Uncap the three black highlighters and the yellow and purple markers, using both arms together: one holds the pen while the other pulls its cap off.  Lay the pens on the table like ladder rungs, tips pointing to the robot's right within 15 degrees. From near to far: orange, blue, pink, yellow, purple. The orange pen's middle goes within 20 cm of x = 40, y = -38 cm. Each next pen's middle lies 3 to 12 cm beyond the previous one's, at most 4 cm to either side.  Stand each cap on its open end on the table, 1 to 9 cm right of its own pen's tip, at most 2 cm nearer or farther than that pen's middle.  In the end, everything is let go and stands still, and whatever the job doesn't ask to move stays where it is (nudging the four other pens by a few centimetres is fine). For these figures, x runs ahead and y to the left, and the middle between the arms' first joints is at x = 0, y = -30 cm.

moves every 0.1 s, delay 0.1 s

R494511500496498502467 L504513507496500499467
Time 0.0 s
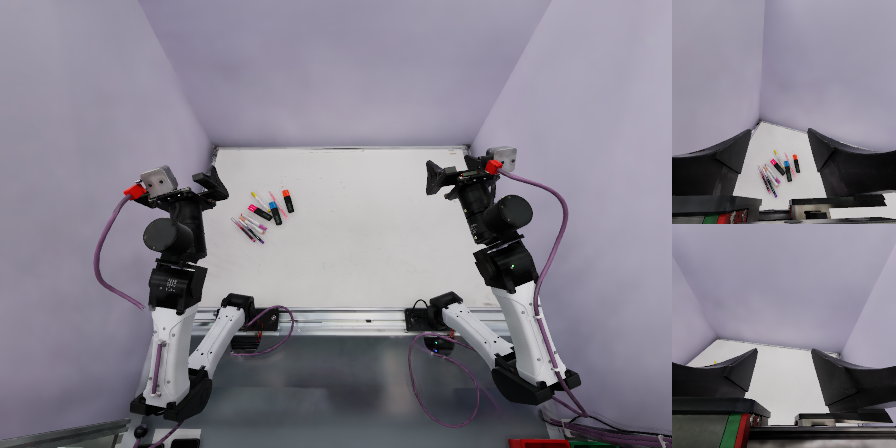C561 R561625364481484597598500519089 L417624354473477594595480522089

R489522500491495505467 L508525514493500499467
R484531500487493507476 L512538520489500498475
R482535499485492509500 L512544524487498498500
R481534498486492510500 L509541524488497497500
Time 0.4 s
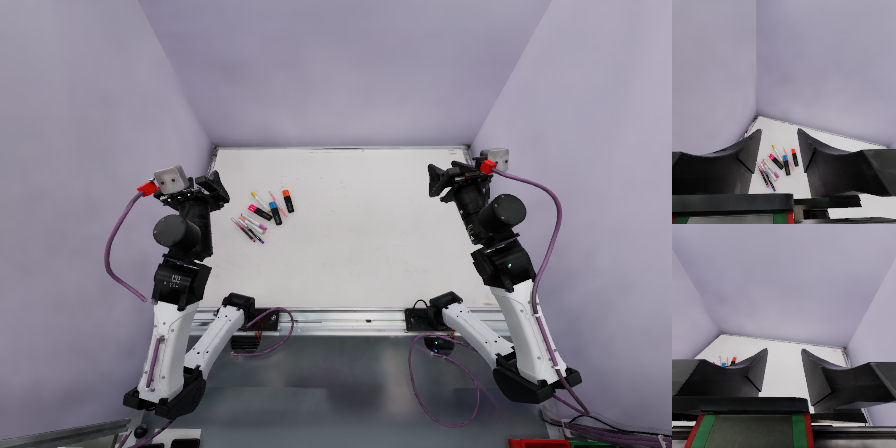C561 R559631364479490597598505522056 L420631357476483596596481520056

R480534498486491510500 L508540523488496497500
R480533497486491510500 L508540522489496496500
R480531496486491511500 L510540521489497496500
R480530496486491511500 L511542522489497496500
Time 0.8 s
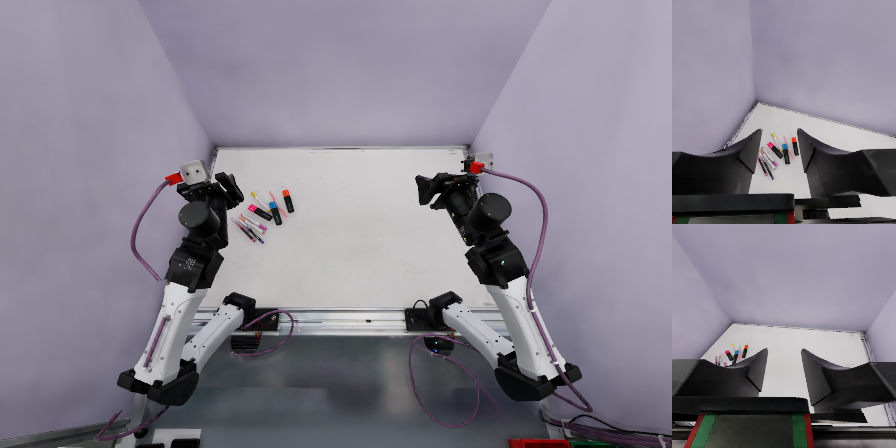C561 R554642364472503596595515527056 L424644365475497597596483524056

R479531497486491511500 L511541522489497496500
R478531497486491511500 L511540522489497495500
R478531497486491511500 L512539521490498495500
R478531497486491511500 L512539521490498495500
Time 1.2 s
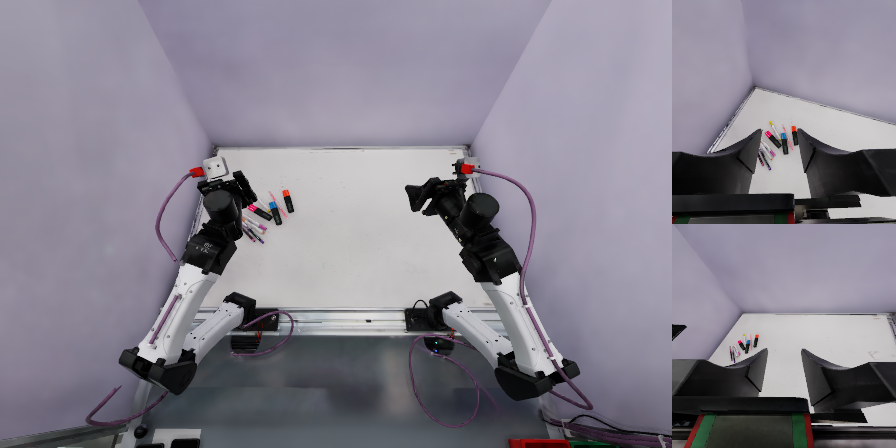C561 R549651364465513593591527530056 L428657372475511596595485527056

R478530496486491511500 L512539520490498495500
R478529496486491511500 L513538521491498495500
R479528497486492512500 L514538521491499495500
R479527497486492512500 L515538522491499495500
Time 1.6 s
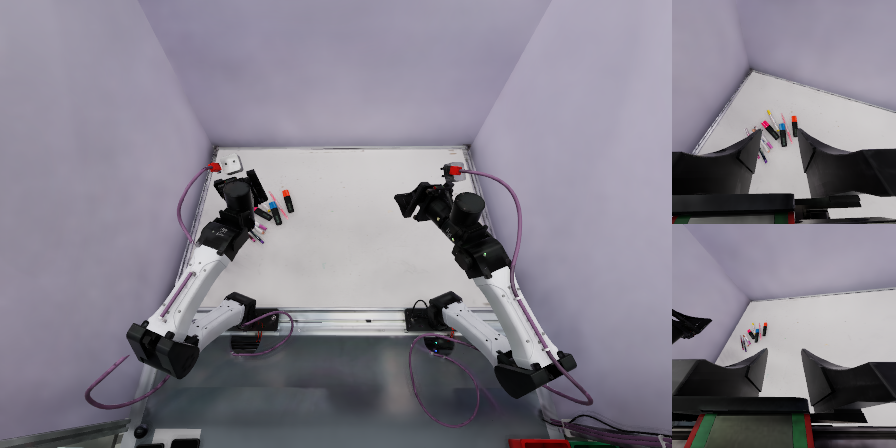C561 R543662363457524587586539532056 L432671379474526593594487530056

R479526497487492512500 L516536522492500495500
R479524497488492512500 L517533523493500494500
R479522498489493512500 L518532524493500494500
R480519500490493513500 L518532525493500493500
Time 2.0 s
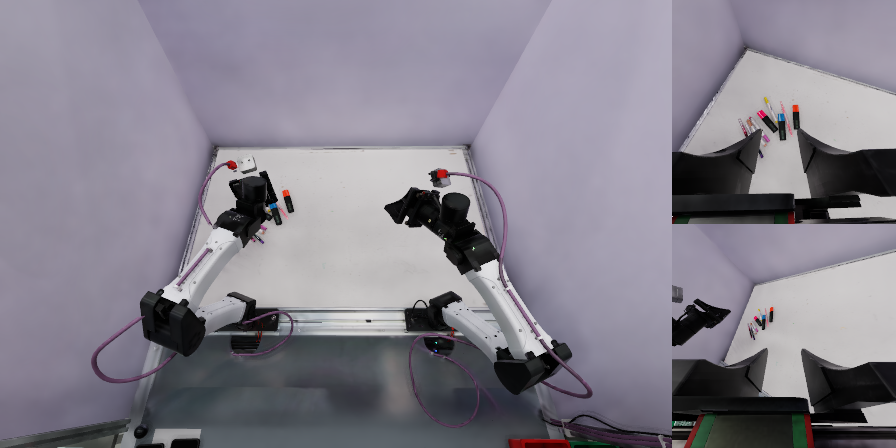C561 R537674362449535579581551530056 L435686385473539588594491533056

R480518501490493513500 L519530526493500493500
R479517501490493513500 L519526527494500493500
R480517501490493513500 L519521529495500493500
R480516500491493513500 L519520531496500493500
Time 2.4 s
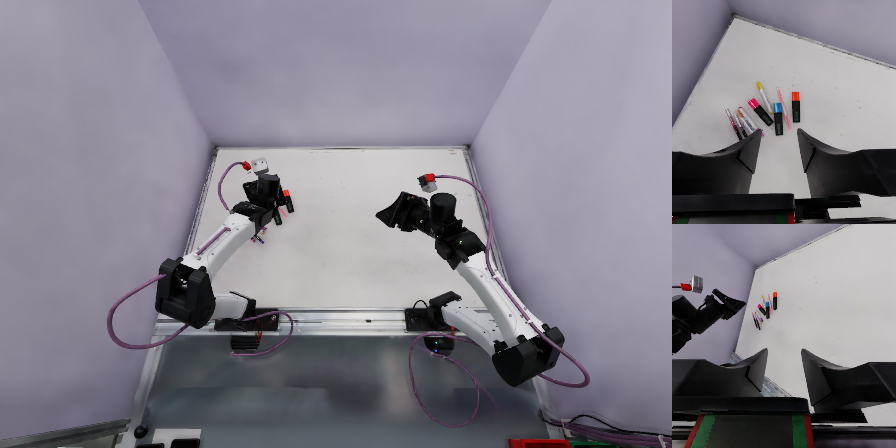C561 R532685362442542569575562525056 L439702391474553581594494534056

R480515501491493514500 L519521531496500492500
R480516501491494514500 L519523531496500493500
R480516502491494514500 L519523531495499493500
R480515502491494513500 L518522532495499493500
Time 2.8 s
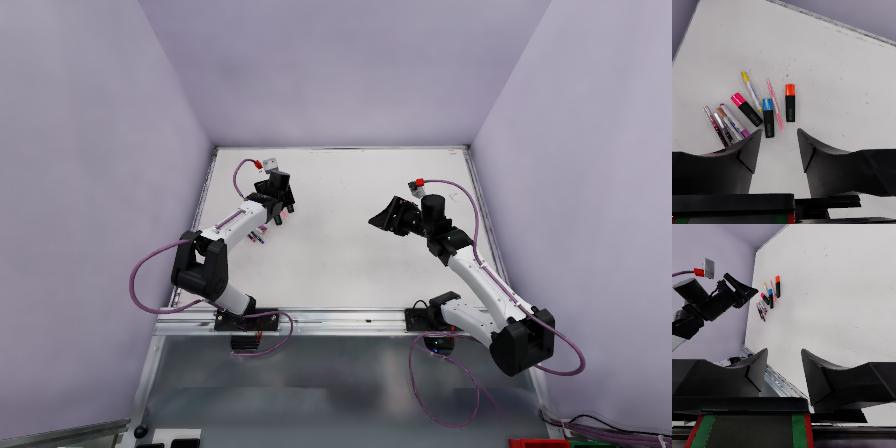C561 R527695361434546559567572518056 L444714397477563574594495534056

R478518502490493514500 L518522533495499493500
R477519502489492515500 L516523531494499494500
R480515501491493514500 L512518525495498495500
R481511501492493513500 L509513520495498495500
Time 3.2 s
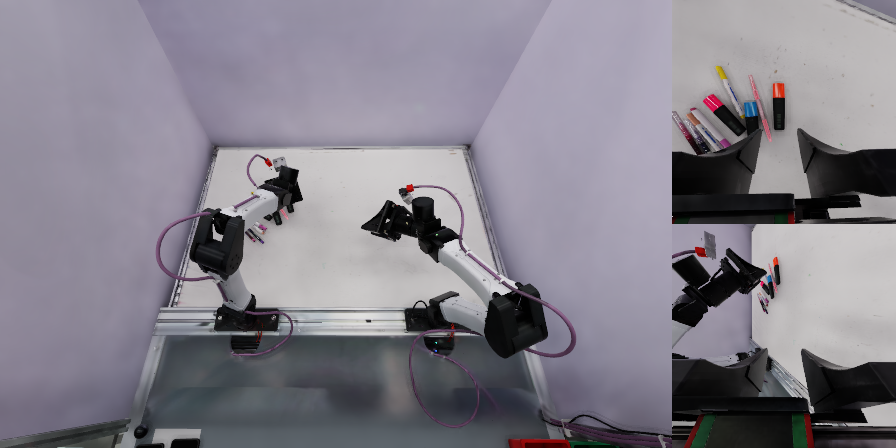C561 R521706360428549548560580509056 L450724405480570568594494534056

R482504502495494512500 L506507516497498496500
R483503503496494512500 L504503515498498497500
R486503501497495510500 L503502513498498497500
R489499500499496509500 L501500510498498498500
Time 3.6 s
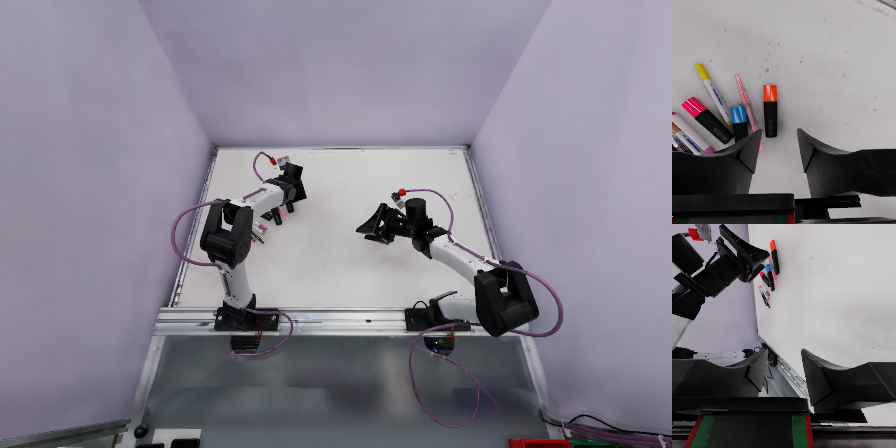C561 R517712360422548540553585502056 L453729409481574565594494534056

R490496500500496508500 L500497508
R491495501500496507500 L499494507
R492498501499496506500 L498493506
R492500499498497506500 L498494506
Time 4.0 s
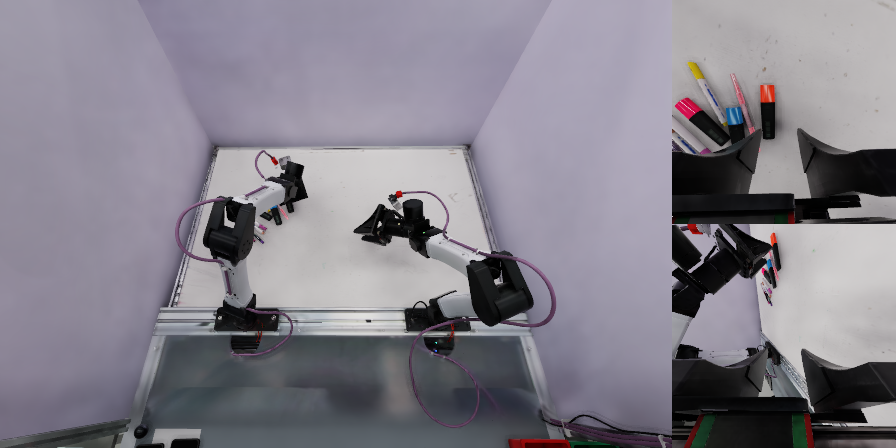C561 R515714361419546537549587500056 L453730410481576563594494535056

R492499499499497506500 L498494506
R493499499499497506500 L498494506
R494497499500497505500 L499497504
R494495499501497504500
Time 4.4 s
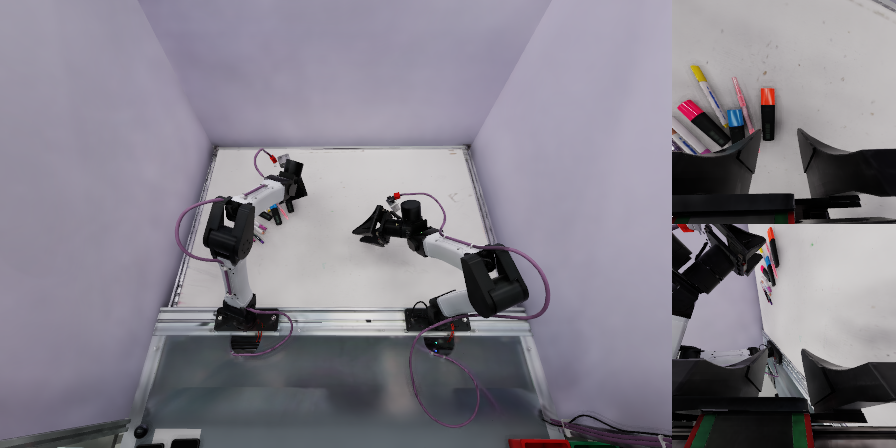C561 R514717361418545535547588497056 L453729411481575563593493536056

R496493499502497503500
R496493498502497503500
R496493498502497503500
R496493499502498503500
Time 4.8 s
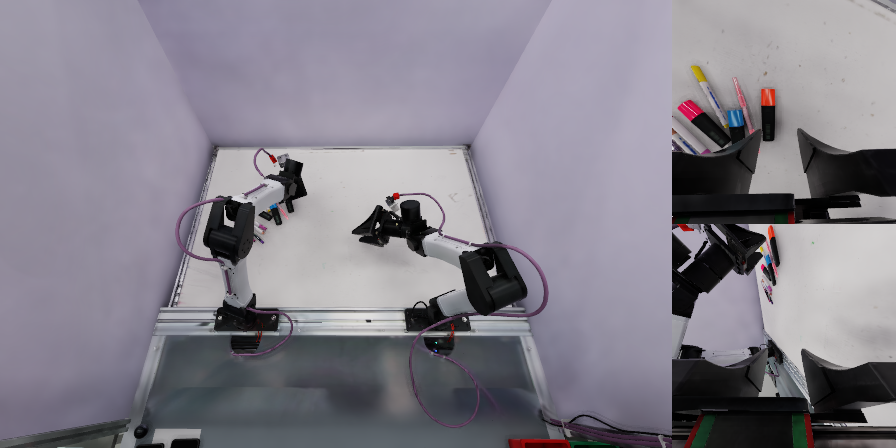C561 R514717361417544534546589497056 L453729411481575563593493536056

R497494499502498502500
R498496499
R499498499
R499498500
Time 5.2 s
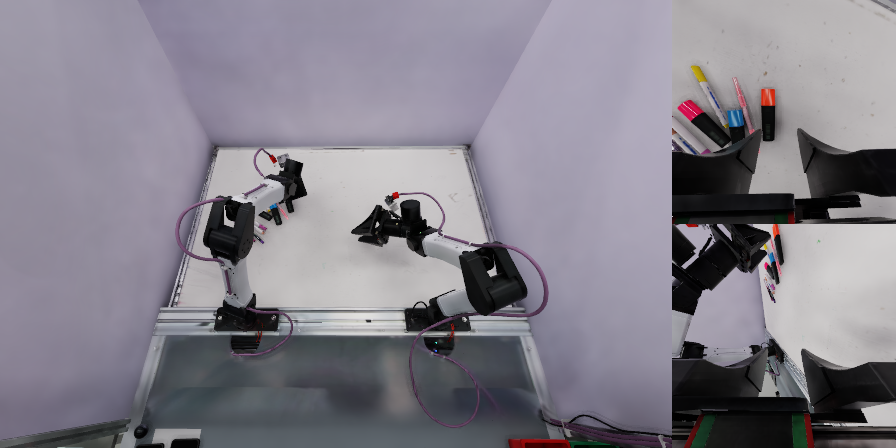C561 R513715360416542533545589499056 L453729411481575563593493536056

hold
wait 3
L498504500500501500491
L495508500499501501491
L493512500498501501494
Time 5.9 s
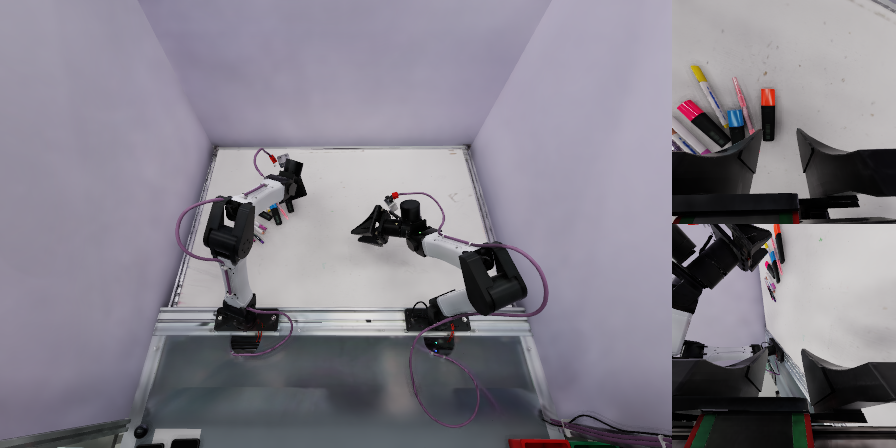C561 R513715360416542533544590499056 L453729411481575563593493536051

L492515500497501502500
L492516500497502502500
L493515500497502502500
L495511500
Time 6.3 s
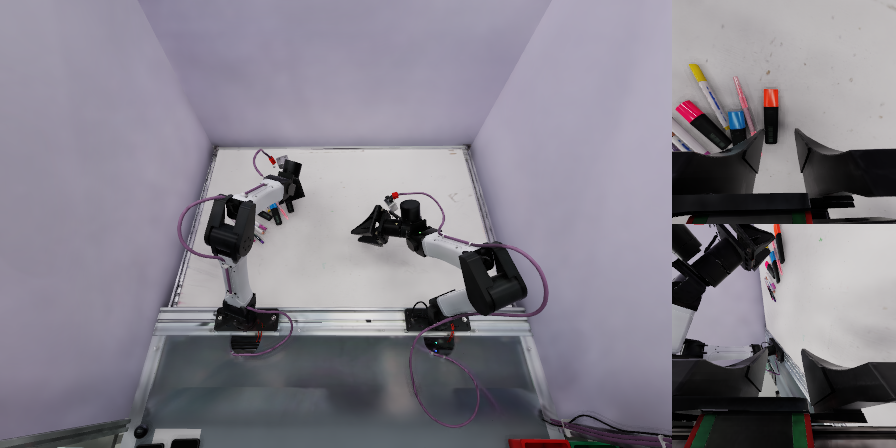C561 R513715360416542533544590499056 L451732411481577561593494537047

L494510500
L494510500499502501500
L494511500
L495511498498502502500
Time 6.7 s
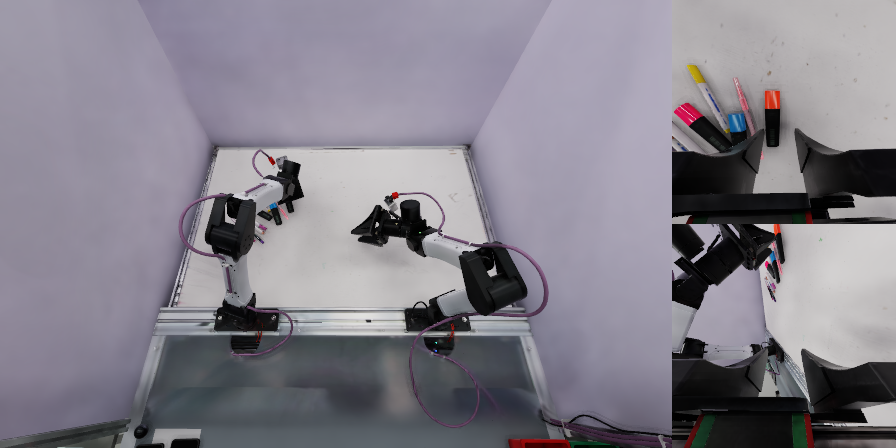C561 R513715360416542533544590499056 L450734412481577561593494536047

L496510497498502502500
L497508496498502502500
L497507497
L497507497
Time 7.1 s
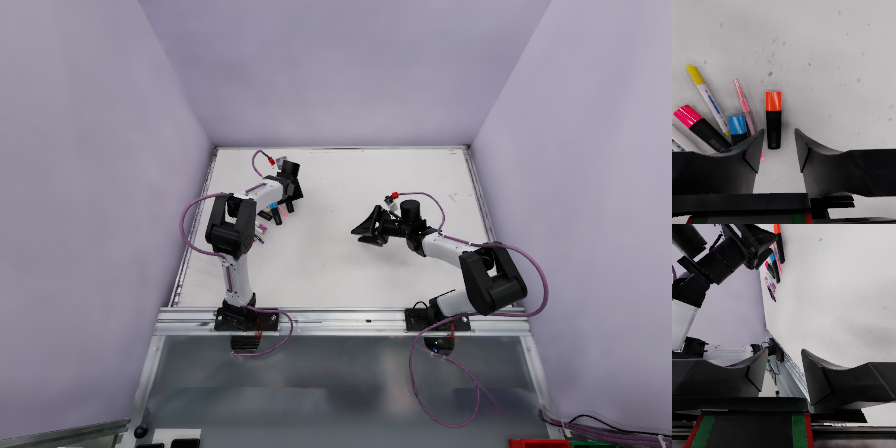C561 R513715360416542533544590499056 L449735412481577560593495536047

L498507497
L498506497
L498506497
L498504497
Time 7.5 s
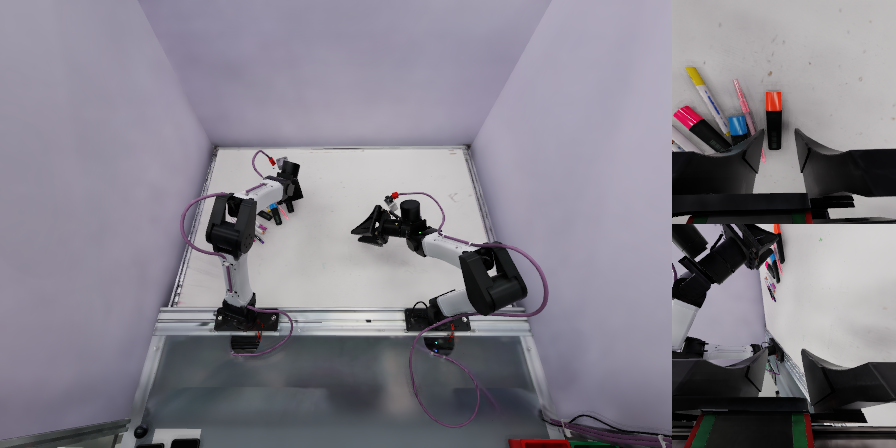C561 R513715360416542533544590499056 L449735412481578560594496535047

L499503498
hold
hold
hold
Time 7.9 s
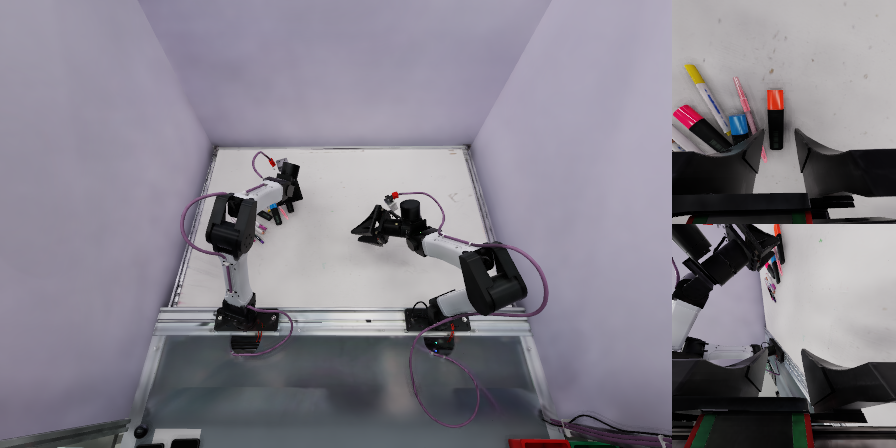C561 R513715360416542533544590499056 L449736411481578560594497534047

hold
L500503499
L499506499499500500500
L499508498498500500500
L500507499
L500507498498500500500
L500507499498499501500
